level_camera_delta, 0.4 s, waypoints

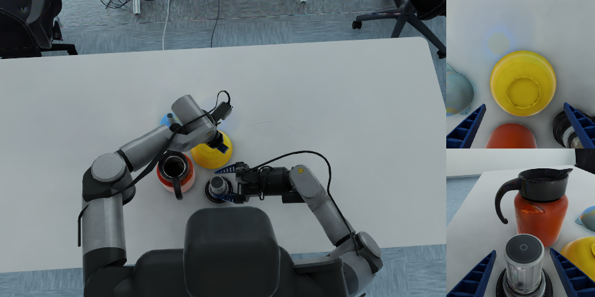R -14 1262 284, -93 36 3, 3 1 100, 71. L -41 1250 432, 13 98 17, 80 0 -60, 100. Camera 1363, 0 95 31, 100 0 0

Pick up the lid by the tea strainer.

R500500500499501500448 L500475497502503499501
